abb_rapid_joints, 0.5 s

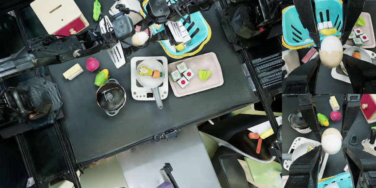R joints -8 -13 29 14 23 -16, 36 -26 234, 0 77 -63, 100 -1 -2, 35. L joints 6 -7 28 -11 18 14, 37 5 217, 0 -78 -63, -100 0 0, 37. Camera -175 61 859, 7 -1 -100, -36 -93 -1
T_ROB_R: MoveAbsJ [-8.0,-12.9,29.2,14.1,23.1,-16.2], vmax, fine, tool0;
T_ROB_R: g_MoveTo 34.9;
T_ROB_L: MoveAbsJ [5.6,-7.0,28.0,-11.4,18.4,14.4], vmax, fine, tool0;
T_ROB_L: g_MoveTo 37.2;

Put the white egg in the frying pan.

T_ROB_R: MoveAbsJ [-8.4,-17.0,31.4,13.9,25.1,-16.1], vmax, fine, tool0;
T_ROB_R: g_MoveTo 0.0;
T_ROB_L: MoveAbsJ [5.4,-7.1,28.0,-11.5,18.3,14.4], vmax, fine, tool0;
T_ROB_L: g_MoveTo 0.0;
